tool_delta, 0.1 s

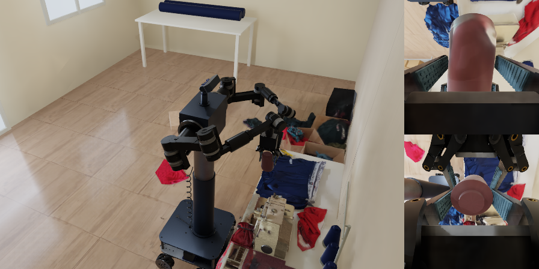R 385 1230 1527, 10 97 23, 92 0 -39, 66. L 390 1276 1530, -29 71 -65, 92 1 -40, 82. Camera 1574, 0 57 82, 100 0 0

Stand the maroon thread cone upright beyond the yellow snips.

R500500500500500500489 L500500503500500500501
